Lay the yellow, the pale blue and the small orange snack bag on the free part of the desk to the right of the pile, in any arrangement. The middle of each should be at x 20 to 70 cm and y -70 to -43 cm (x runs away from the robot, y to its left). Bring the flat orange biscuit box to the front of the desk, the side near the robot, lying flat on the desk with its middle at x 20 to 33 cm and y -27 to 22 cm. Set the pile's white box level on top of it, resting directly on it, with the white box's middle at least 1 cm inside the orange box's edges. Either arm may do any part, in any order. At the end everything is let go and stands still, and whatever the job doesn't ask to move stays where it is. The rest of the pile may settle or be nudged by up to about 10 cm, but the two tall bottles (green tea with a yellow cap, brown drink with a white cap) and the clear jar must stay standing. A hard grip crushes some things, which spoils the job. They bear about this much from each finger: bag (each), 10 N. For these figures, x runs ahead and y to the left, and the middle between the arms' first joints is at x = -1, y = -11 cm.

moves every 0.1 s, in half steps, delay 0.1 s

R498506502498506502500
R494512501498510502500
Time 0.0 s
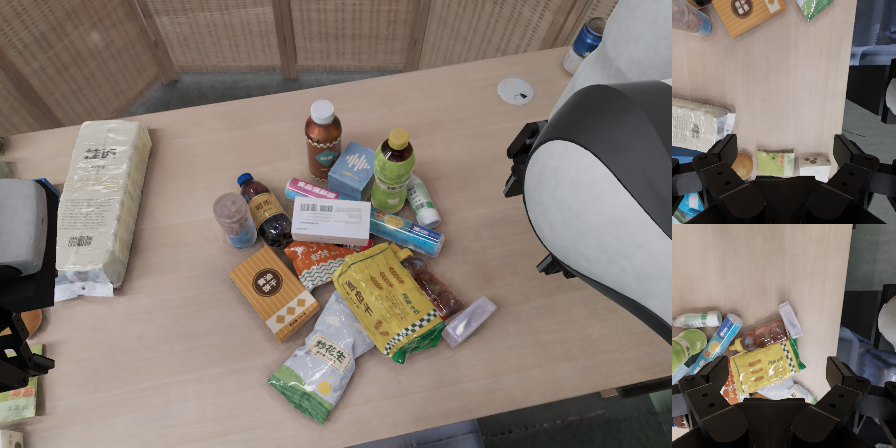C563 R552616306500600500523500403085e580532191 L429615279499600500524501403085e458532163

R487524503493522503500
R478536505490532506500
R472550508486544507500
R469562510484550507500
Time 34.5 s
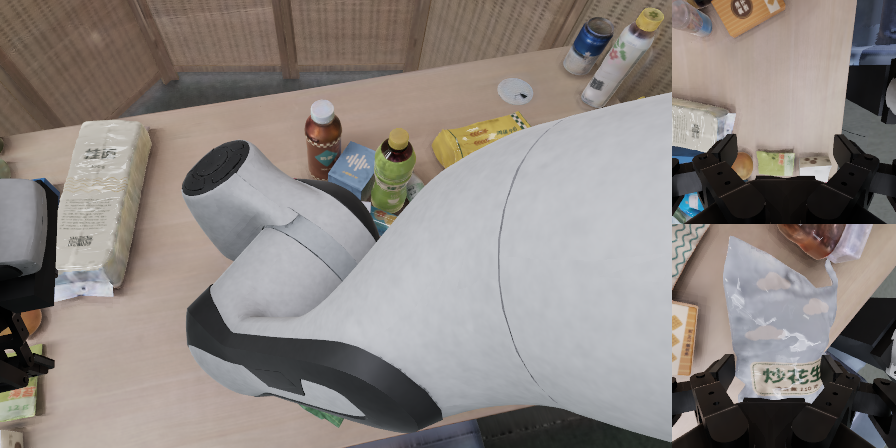C563 R500663288531593480577463448074e553527243 L429615279499600500524501403085e458532163

R498506500
R498506500
R498506500
R498506502
R498504502
R498504502
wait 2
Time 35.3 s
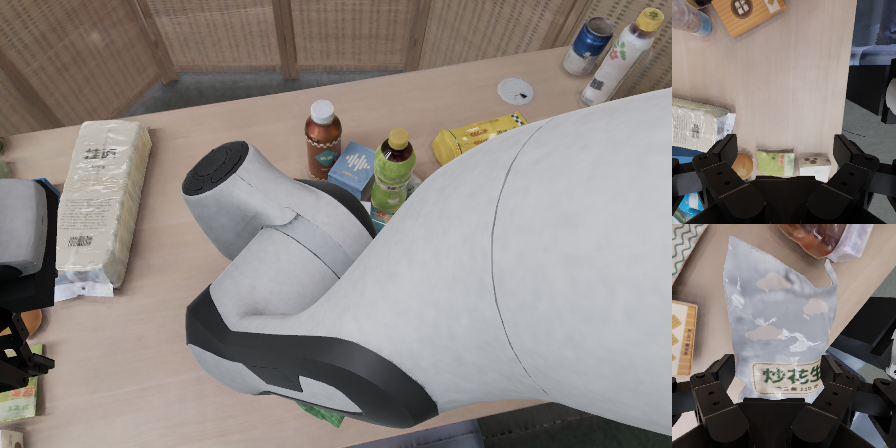C563 R500664288531593479577462448074e552527244 L429615279499600500524501403085e458532163

hold
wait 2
R514498511500504500500
R527498518
R549496536500510500500
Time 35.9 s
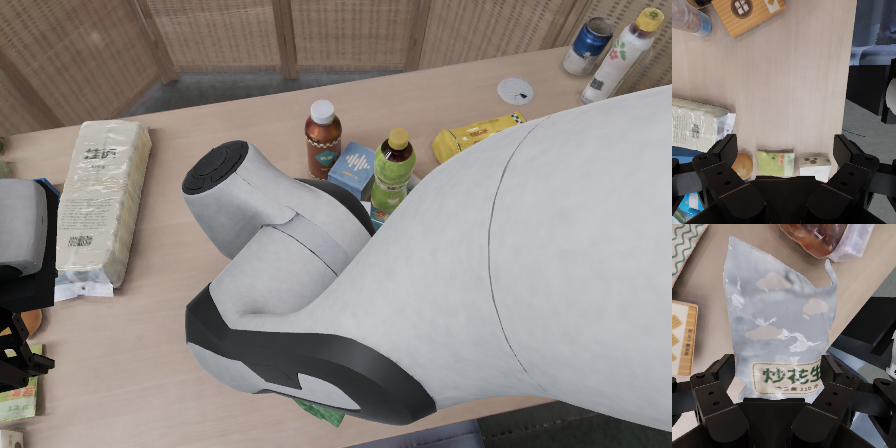C563 R500664288531593479576462448074e552527245 L429615279499600500524501403085e458532163

R570494546500512500500
R569494542500510500500
R580492545500510500500
R587490544502510500500
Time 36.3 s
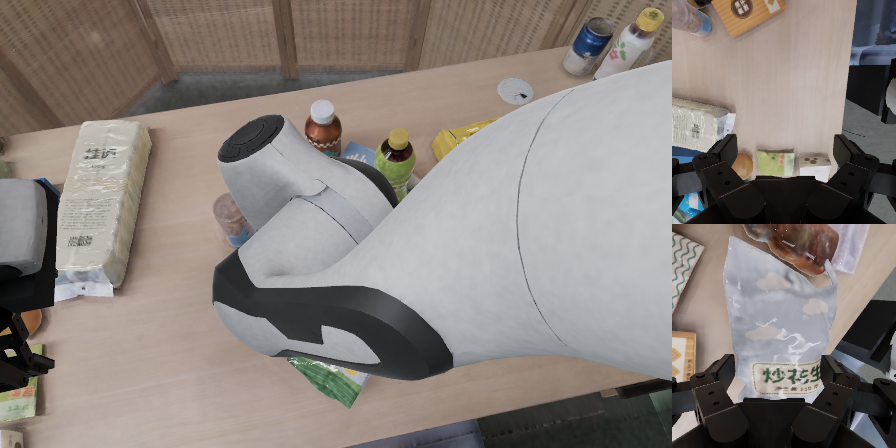C563 R507664295529593476573462443074e554527246 L429615279499600500524501403085e458532163

R594488548502510498500
R577488533502506498500
R578488536502506498500
R582490537502506498500
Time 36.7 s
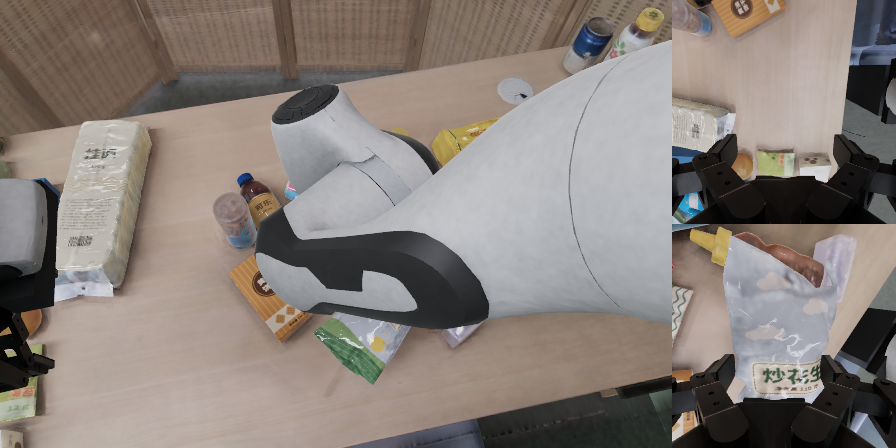C563 R516664302527593474569462438074e556527247 L429615279499600500524501403085e458532163

R591490543503508497500
R577490533503506497500
R578492536502506498500
R578492538502508498500
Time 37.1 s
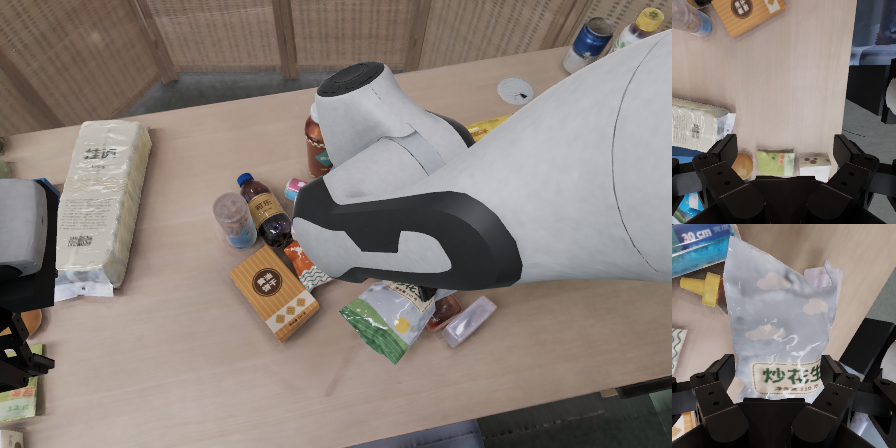C563 R526663308526592472565462434074e558527248 L429615279499600500524501403085e458532163

R586494548502510498500
R569494538502506498500
R570496544502506498500
R569500550502506498500
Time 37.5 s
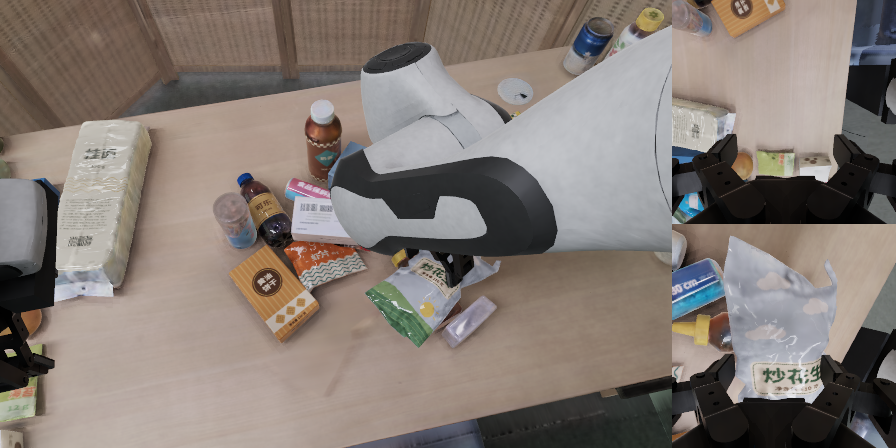C563 R536663314525592471561462430074e561527249 L429615279499600500524501403085e458532163

R575504558502508498500
R561506546500506498500
R564510551500508498500
R566512554500508498500
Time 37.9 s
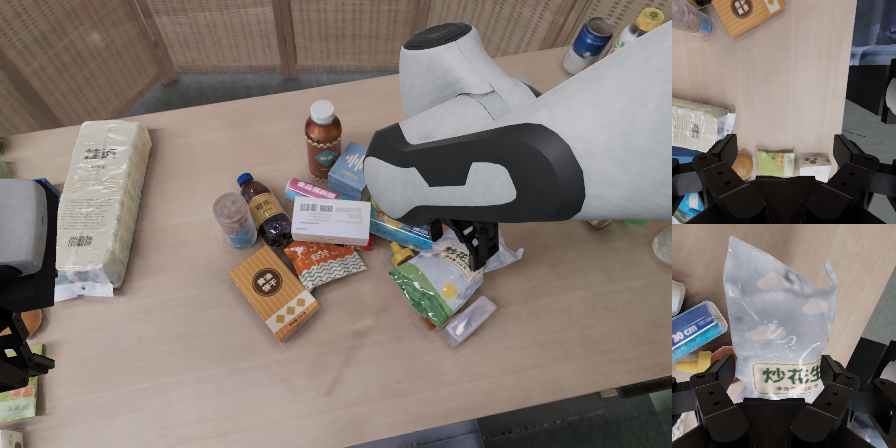C563 R545663320523593470557462427074e562528252 L429615279499600500524501403085e458532163

R574514562500510498500
R559512550500506498500
R562514553500508500500
R565516556500508498500
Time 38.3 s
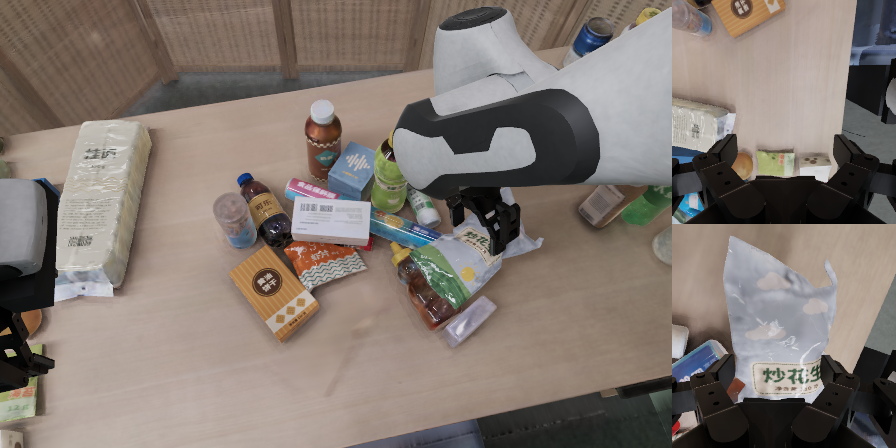C563 R554664327522593469552462423074e564529257 L429615279499600500524501403085e458532163

R572518563500510498500
R559514550500506498500
R562516553498506500500
R563518555498506500500
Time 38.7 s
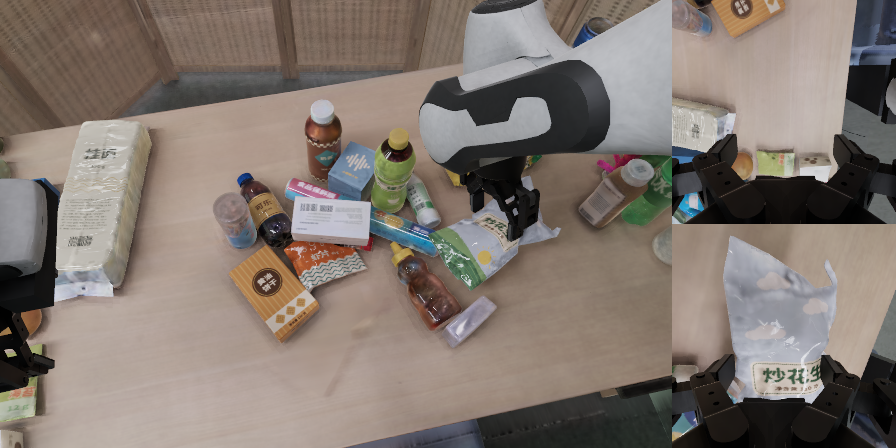C563 R562666334520593468547462420074e565532262 L429615279499600500524501403085e458532163

R572518563498508500500
R559514550
R557530548498506500500
R552544544498506500500
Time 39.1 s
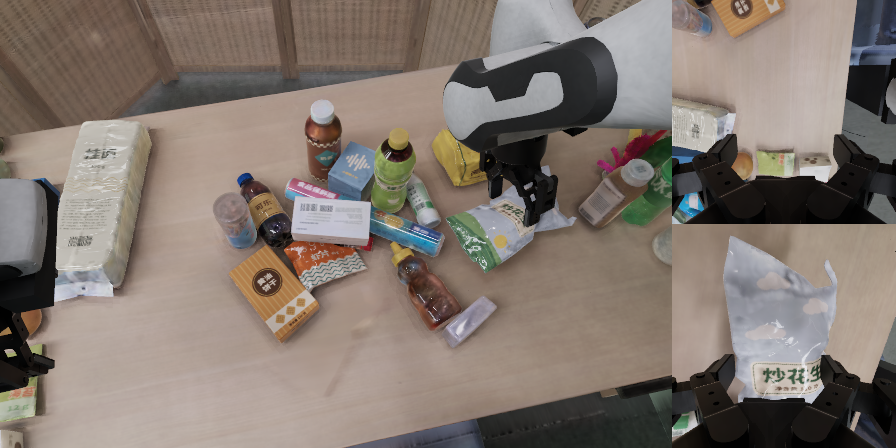C563 R571669342518593467543463418074e567535269 L429615279499600500524501403085e458532163

R550552544498506500500
R537560535
R524562528
R512558519
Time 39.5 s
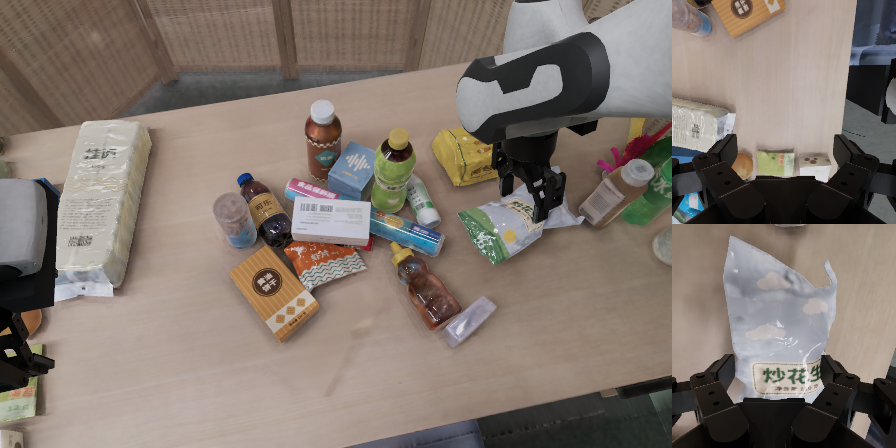C563 R577675346518592465539461417074e568540275 L429615279499600500524501403085e458532163

R505544515
R503536513
R503528513
R503524513
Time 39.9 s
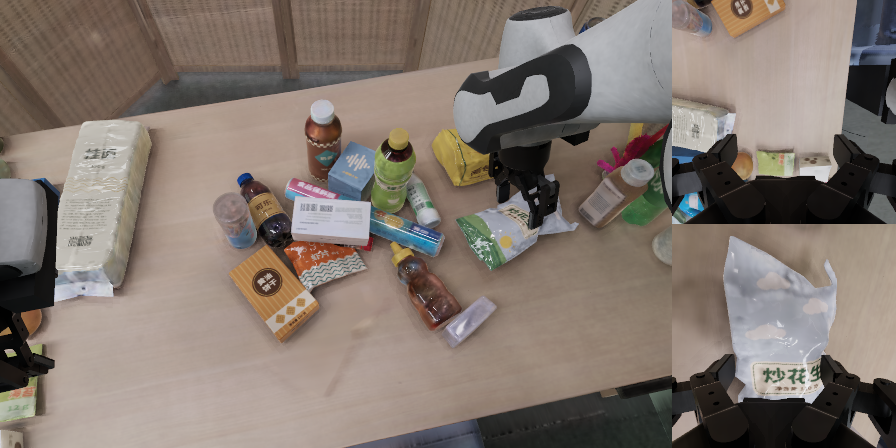C563 R578682346518591464539460417074e567543280 L429615279499600500524501403085e458532163

R504520511
R504520511
R504520511
R504522511
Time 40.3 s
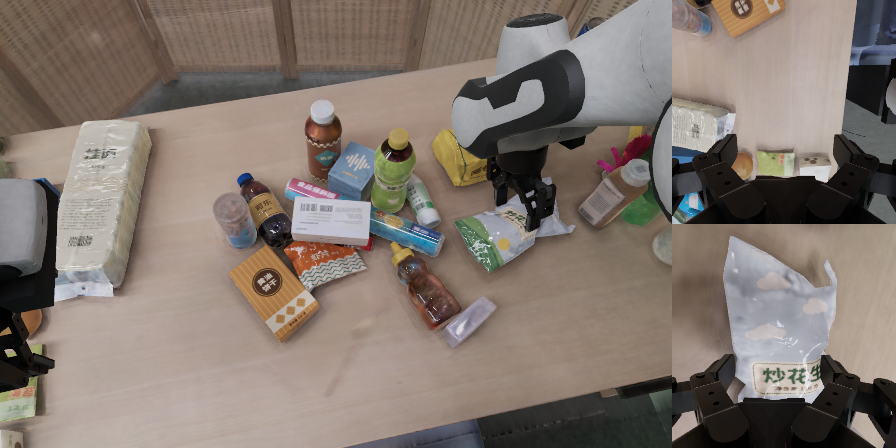C563 R578684346518592464539460417074e567545282 L429615279499600500524501403085e458532163

R504518511
R504512511
R504508511
R504504511
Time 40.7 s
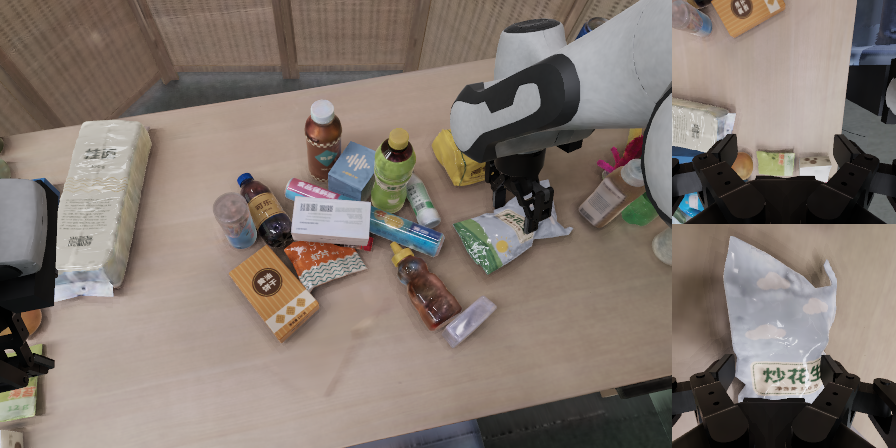C563 R578686346518591464539460417074e567546283 L429615279499600500524501403085e458532163

R504504511
R504504509
R505504507
R505502503
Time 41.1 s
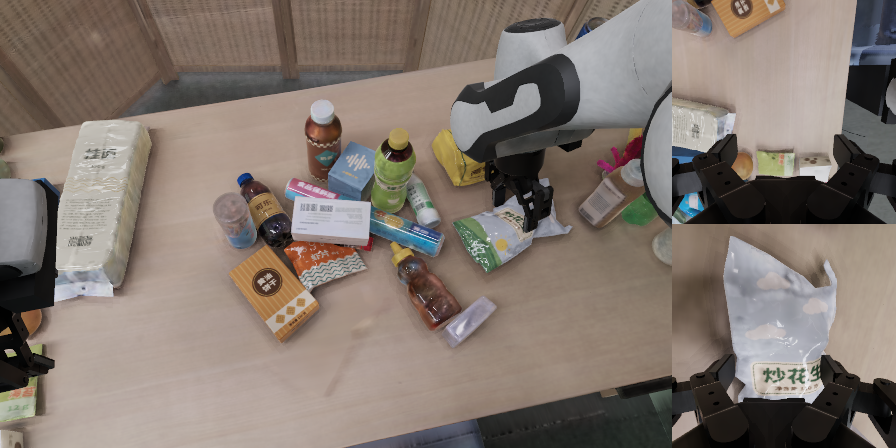C563 R578687347518592465539461417074e567546283 L429615279499600500524501403085e458532163

hold
hold
R497500497
R497500497
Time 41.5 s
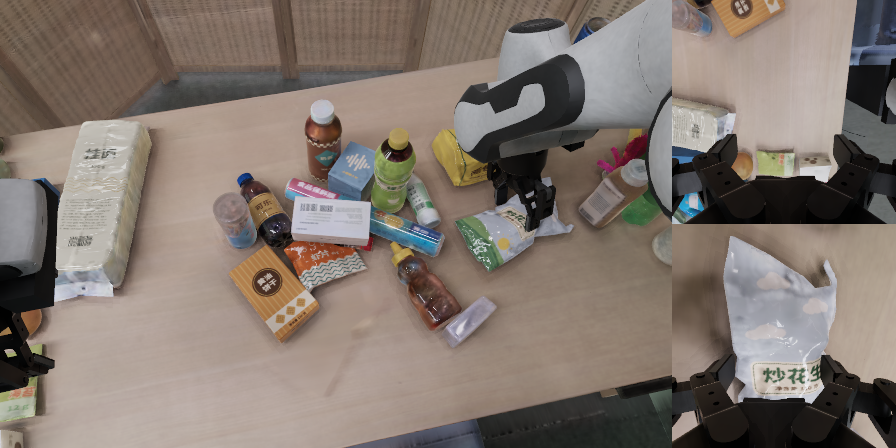C563 R579687348517592466540462417074e568546283 L429615279499600500524501403085e458532163

hold
hold
hold
hold
R500500498500502500511
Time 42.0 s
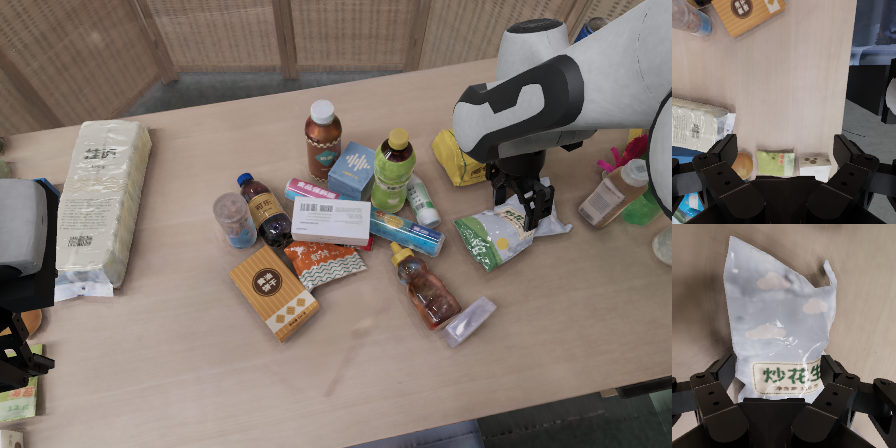C563 R578687348517592466540462417074e568546283 L429615279499600500524501403085e458532163

R500500498500500500511
R498500498500500500507
hold
hold
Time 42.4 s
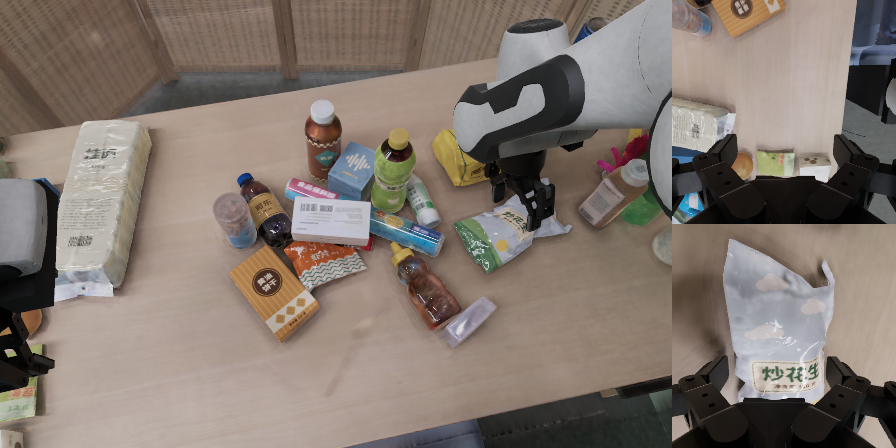C563 R578687348517592466540462417085e568546283 L429615279499600500524501403085e458532163

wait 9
R500482500
R500468500
R500442498
R501420496
R476404472500510502500
R451398452503518505500
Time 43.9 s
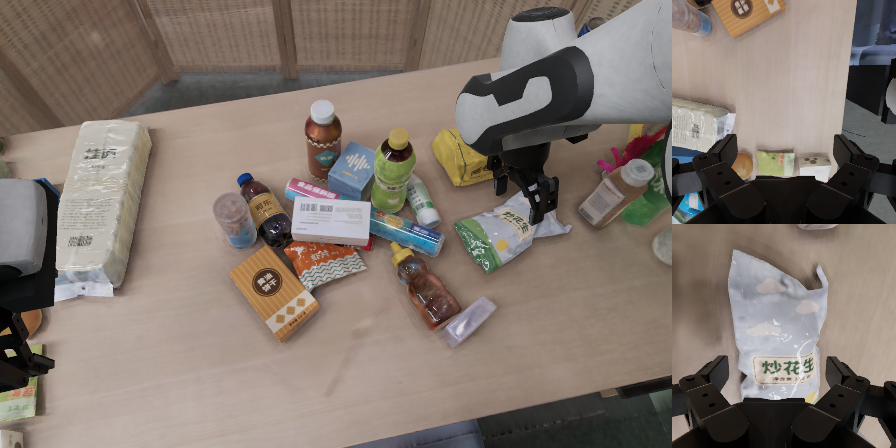C563 R578681349517593468540463416084e568543279 L429615279499600500524501403085e458532163

R429416433505528507500
R415434420506532508500
R412452415506534508500
R431470431505528507500
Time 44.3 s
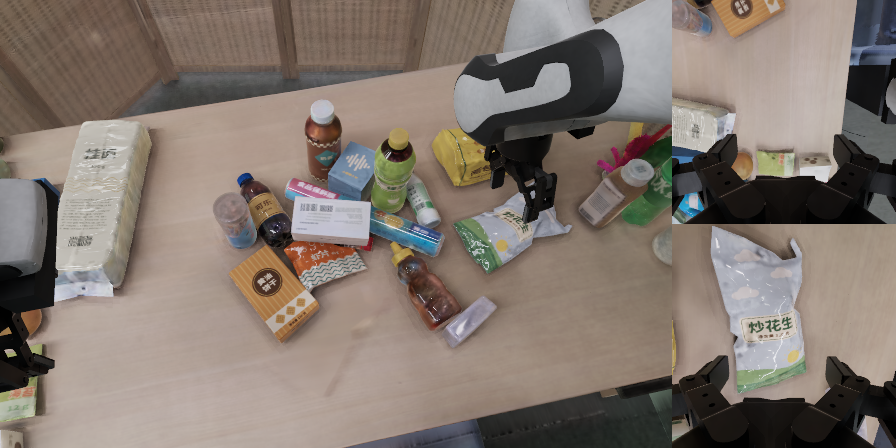C563 R570670343512595470532468411084e568535269 L429615279499600500524501403085e458532163

R432474438506528508500
R431476442508530508500
R424474438510534508500
R436476449508528508500
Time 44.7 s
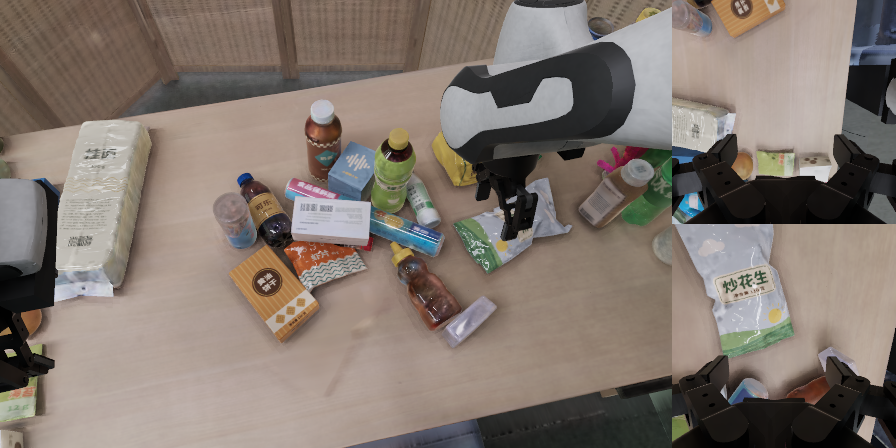C563 R560667335506596472522471407084e567531260 L429615279499600500524501403085e458532163

R430476447510528508500
R425474449510532508500
R416474446512534509500
R430478454508528508500
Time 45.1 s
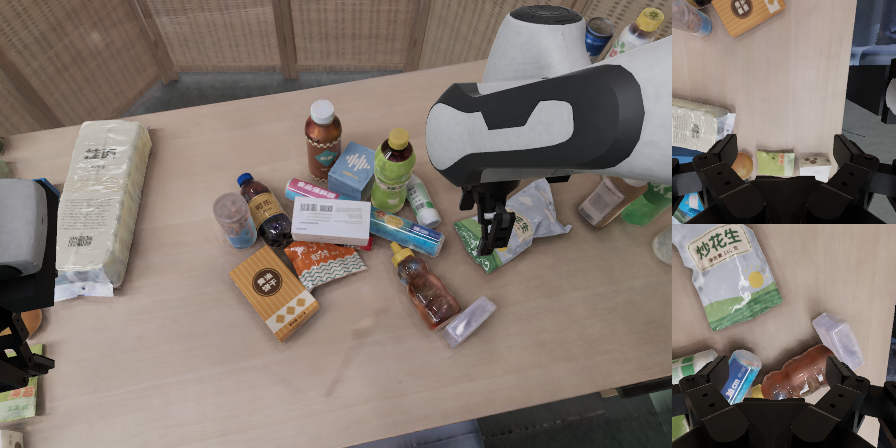C563 R551664328500597476510476403084e566528252 L429615279499600500524501403085e458532163

R426478457510530508500
R421480460510532508500
R409480459512536511500
R423484467508528508500
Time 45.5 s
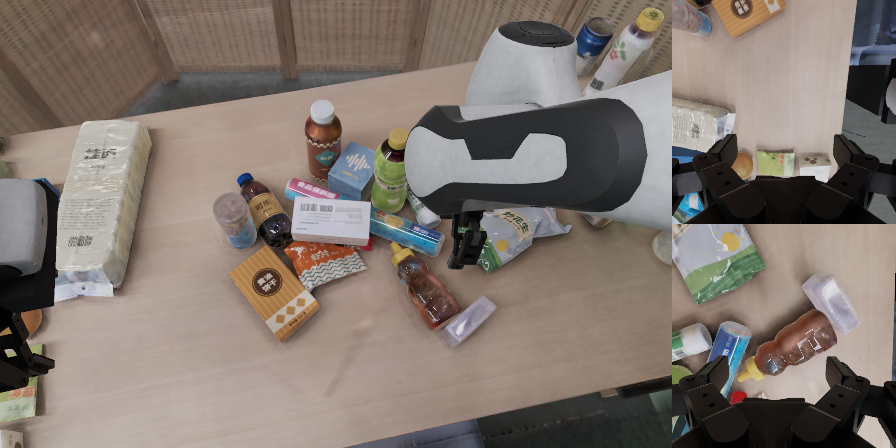C563 R540662322494598482498481402084e566525244 L429615279499600500524501403085e458532163

R421484470508530508460
R415486475510532510460
R405488477510536510460
R421490478508528510460
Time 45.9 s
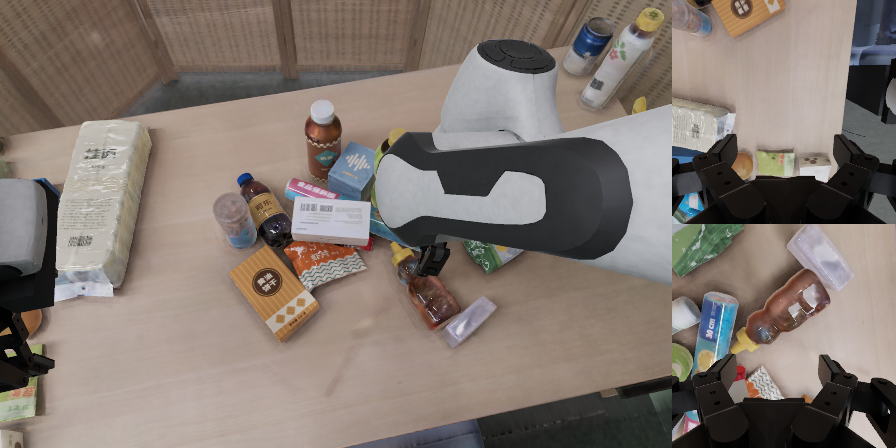C563 R529660319489599488486486402067e565524239 L429615279499600500524501403085e458532163

R418492482508528508460
R413492487508530510466
R402494490510534510475
R418496490506528510484
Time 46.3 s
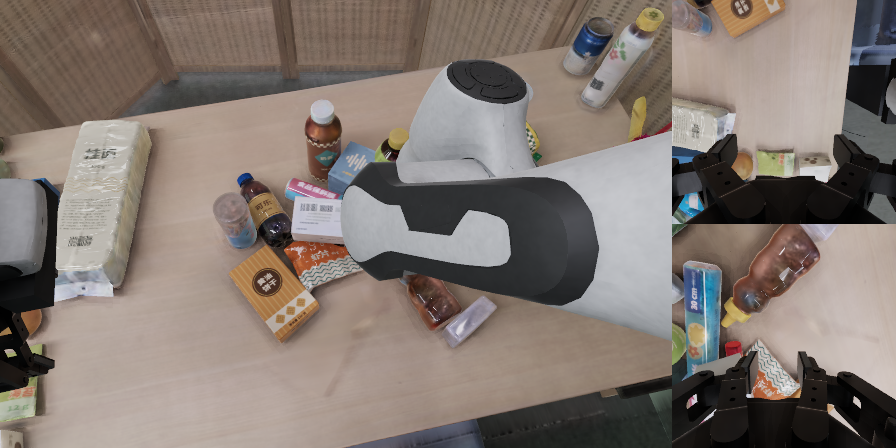C563 R517659317484599495474491404031e564524236 L429615279499600500524501403085e458532163

R415500493506528510493
R412502499506530510500
R401506504506534510500
R415510504504528509500
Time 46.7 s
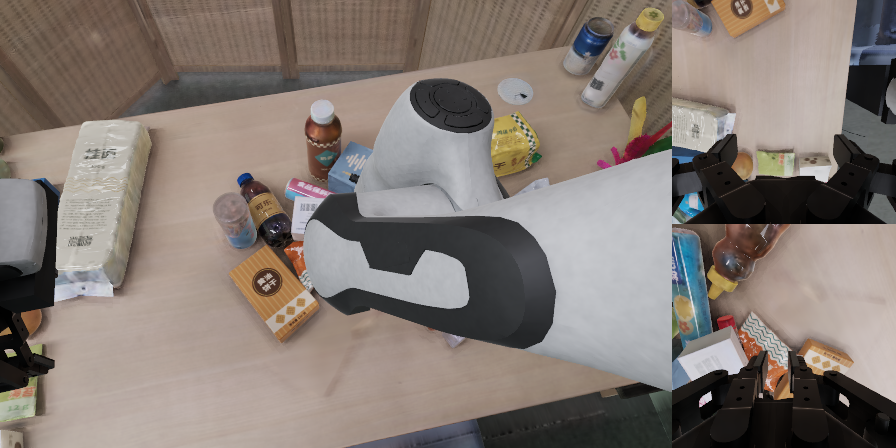C563 R506658316481598503462496407019e562524236 L429615279499600500524501403085e458532163

R409512504502528509500
R403512511504530509500
R390512516506532510500
R407512514502524509500
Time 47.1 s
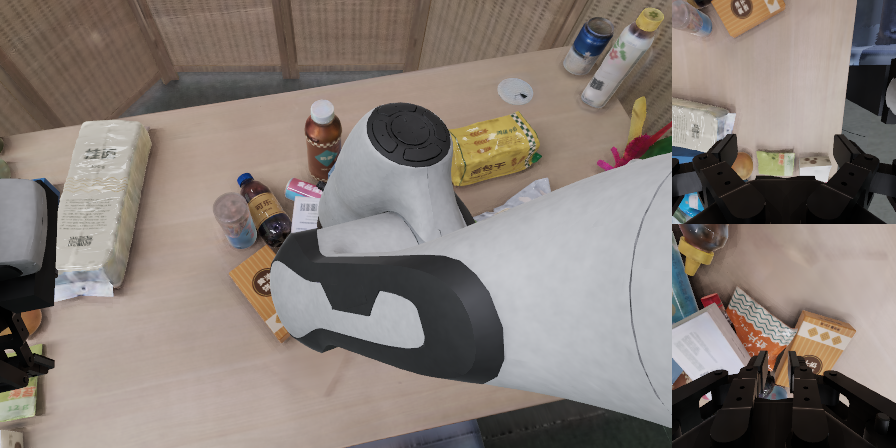C563 R495658315479597510451498413019e559525238 L429615279499600500524501403085e458532163

R403514513502526509500
R400514517504528509500
R391514519506532510500
R408514516502526509500
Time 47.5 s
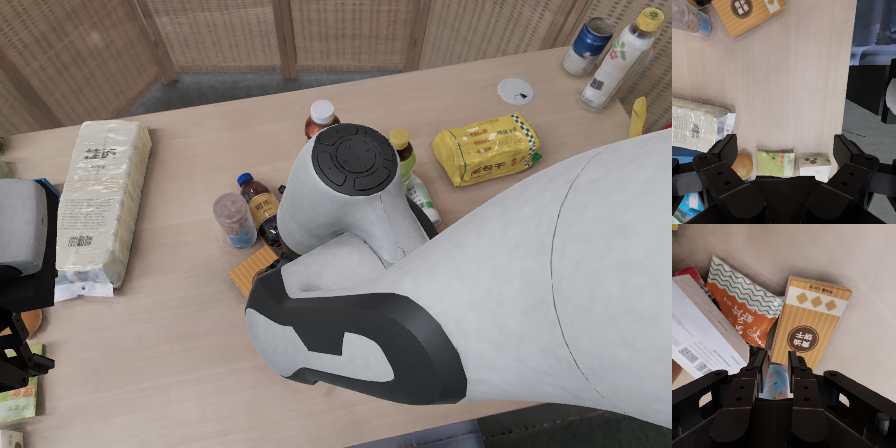C563 R485659316477596516442500418019e556526242 L429615279499600500524501403085e458532163

R408520518502528509500
R408524527504530509500
R403526530506532508500
R419528525505526507500
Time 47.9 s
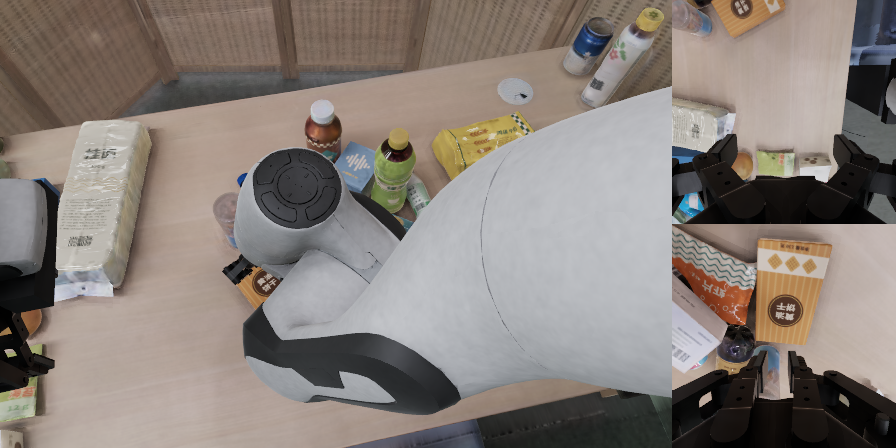C563 R470659316475594524431501427019e551529248 L429615279499600500524501403085e458532163

R434540528503520505500
R450546532502514502500e427536525
R461548536502510500500e428536521
R465546535500508500500
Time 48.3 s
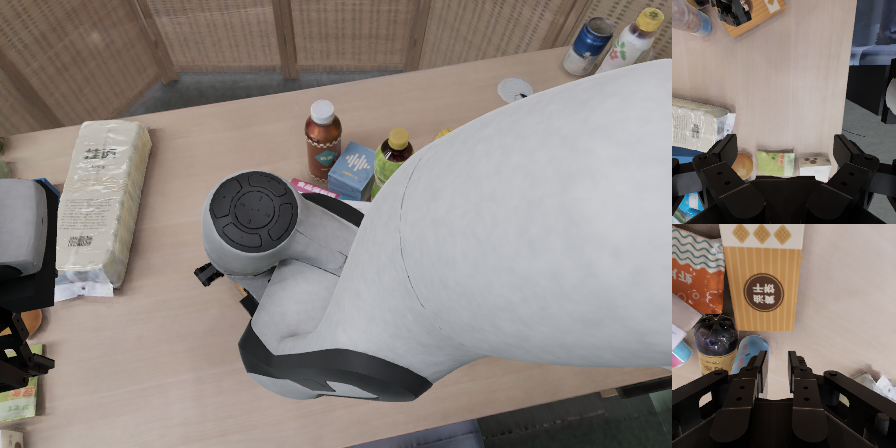C563 R462663317475593527426500433019e544532251 L429615279499600500524501403085e458532163

R466540531500506500500
R471532530
R477528530e450526503
R481528529e451524497
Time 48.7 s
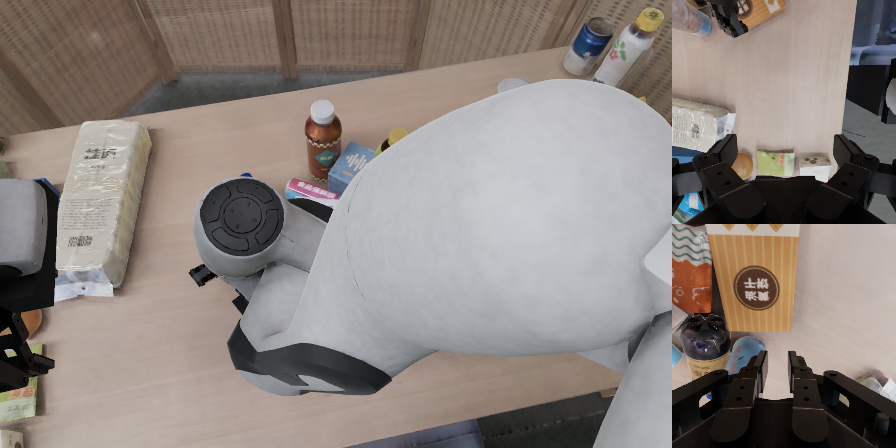C563 R459668318475593528425500434019e538535253 L429615279499600500524501403085e458532163

R482528525
R481528522
R485524523
R488518526
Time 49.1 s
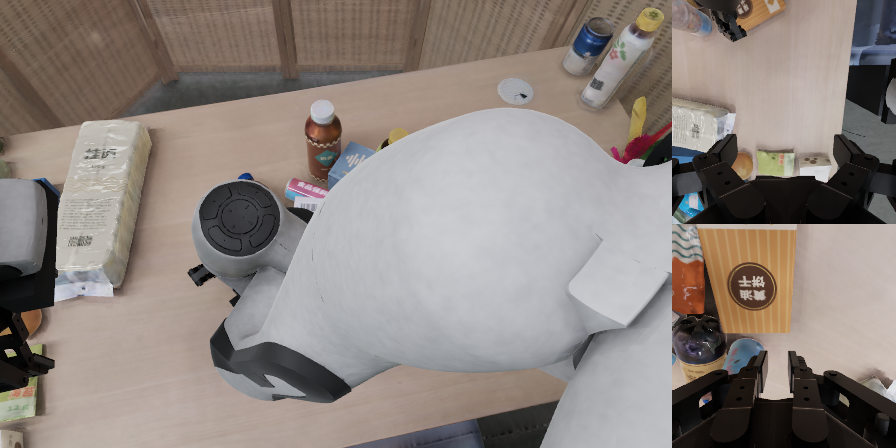C563 R458671319475593527425499434019e534537252 L429615279499600500524501403085e458532163

R490514525e471516500
R491510523e474514496
R489508520
R488508518
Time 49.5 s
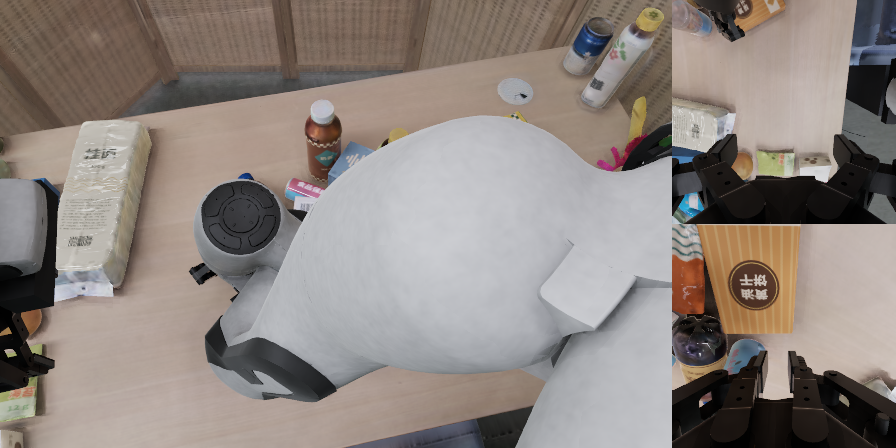C563 R458671320475593527424499434019e533537252 L429615279499600500524501403085e458532163

R490508516
R495508513
R498506508
hold
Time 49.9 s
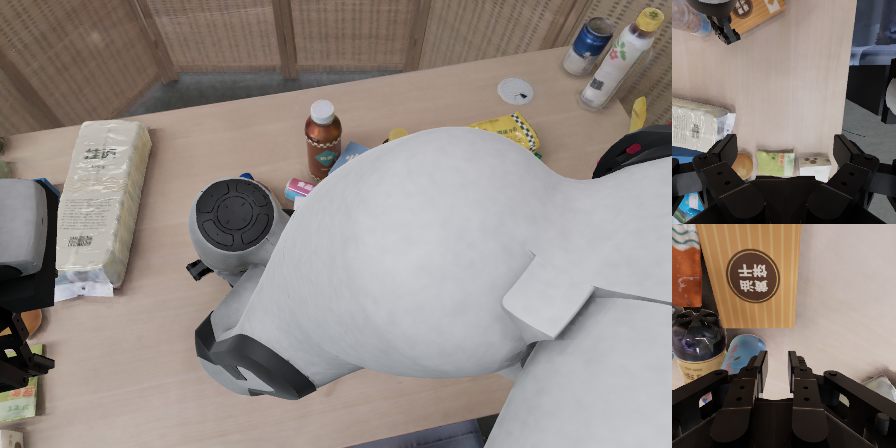C563 R457672322476593528424500435019e530539252 L429615279499600500524501403085e458532163

hold
R501496496
R501496496
R503496497
R503496497
R503496497
R503496497
R503496497
R503496497
R500510502
R496524507
R491544512
R488562518
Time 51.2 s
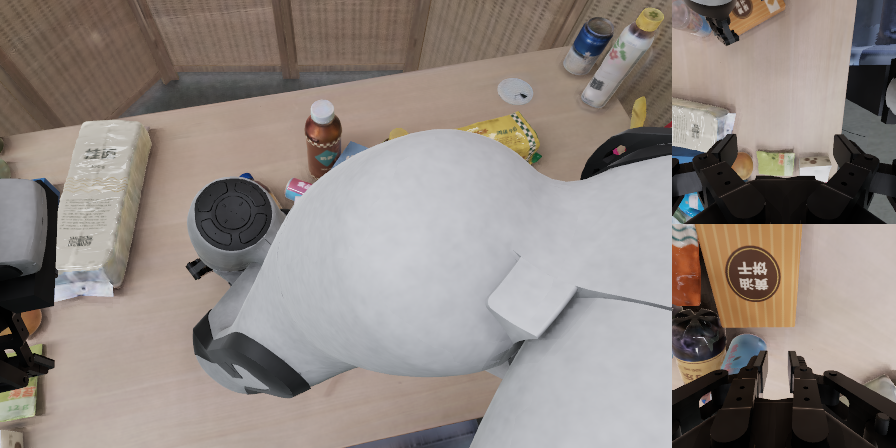C563 R457673322476593528424500435019e529540253 L429615279499600500524501403085e458532163

R485570521
R485572523
R489564520
R496554518
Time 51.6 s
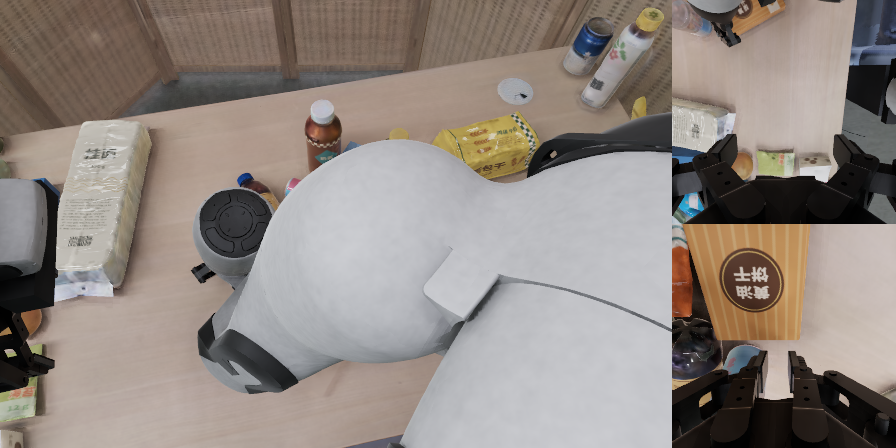C563 R457680323477593529424501435019e525543255 L429615279499600500524501403085e458532163

R502538509
R507524504
R512516490498500502500
R521514480494500499500
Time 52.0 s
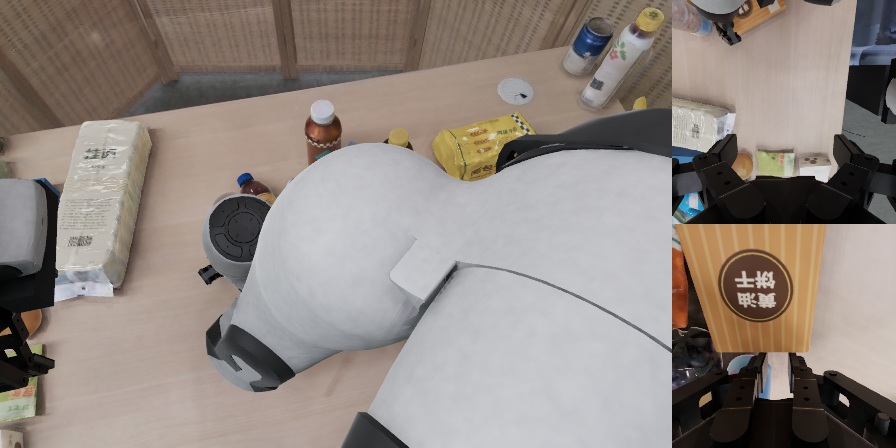C563 R458685325477593529424501435019e523546257 L429615279499600500524501403085e458532163

R536514459489498493500
R552514440482498488500
R566510423475500482500
R575506414472500479500e540460476
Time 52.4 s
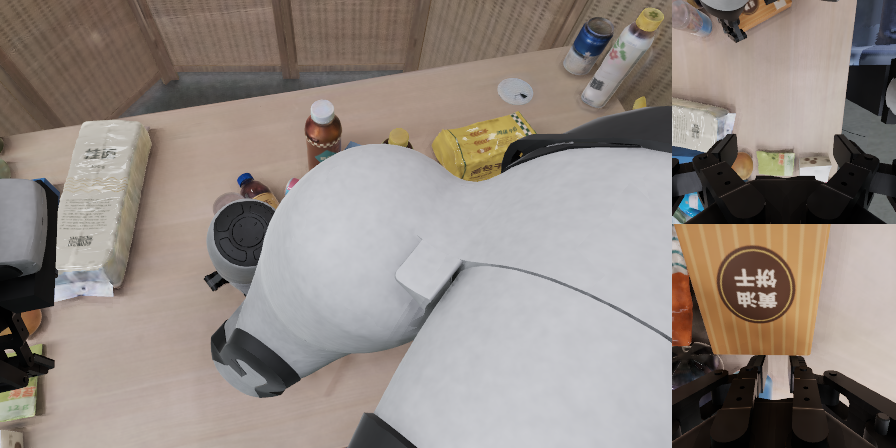C563 R461686321480594526424501435019e524545257 L429615279499600500524501403085e458532163

R575500414470500477500e543460475
R569496419472498479500
R552494432477498483500
R544496442481498485500
